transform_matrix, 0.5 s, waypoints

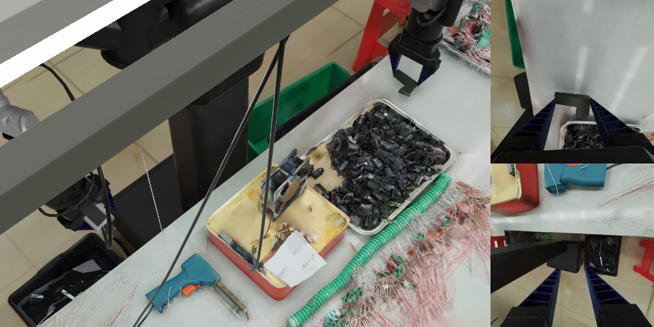R 34 -391 83, 21 35 -91, 7 -93 -35, 47. L 204 447 44, 0 0 -100, 99 15 0, 70. Camera 717 -630 1227, -42 40 -82, 69 72 0
right matrix: 0.976 0.065 0.207 0.034 -0.013 -0.935 0.355 -0.391 0.217 -0.349 -0.912 0.083; gripper: 0.047
left matrix: -0.148 0.989 -0.004 0.204 0.989 0.148 -0.004 0.447 -0.003 -0.005 -1.000 0.044; gripper: 0.070

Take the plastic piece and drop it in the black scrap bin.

right matrix: 0.975 0.073 0.208 0.043 -0.008 -0.931 0.365 -0.386 0.220 -0.358 -0.908 0.090; gripper: 0.048
left matrix: -0.135 0.991 0.012 0.208 0.991 0.136 -0.019 0.438 -0.021 0.010 -1.000 0.076; gripper: 0.029
